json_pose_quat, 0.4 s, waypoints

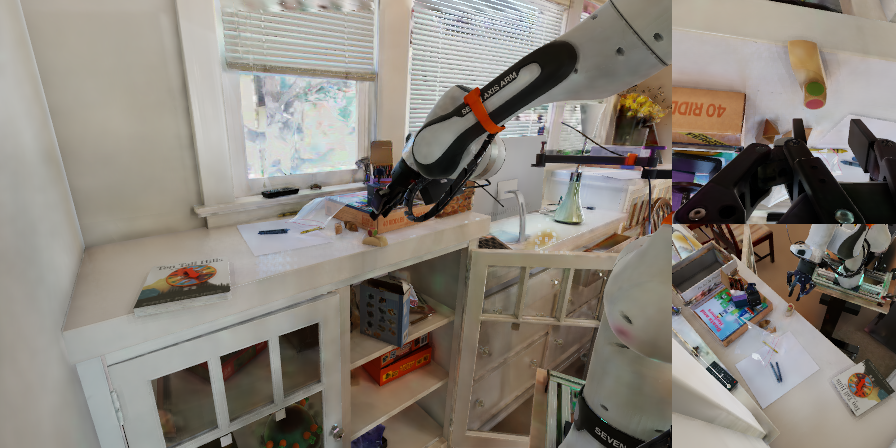R 496 -178 479, 60 -12 -79, 21 98 2, 38. Camera 129 540 697, 55 -78 -29, -82 -57 -2
{"arm": {"position": [0.496, -0.178, 0.479], "rotation": [0.320, 0.104, 0.941, -0.026], "gripper": 0.038}}

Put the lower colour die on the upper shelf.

{"arm": {"position": [0.505, -0.183, 0.484], "rotation": [0.331, 0.094, 0.938, -0.030], "gripper": 0.037}}
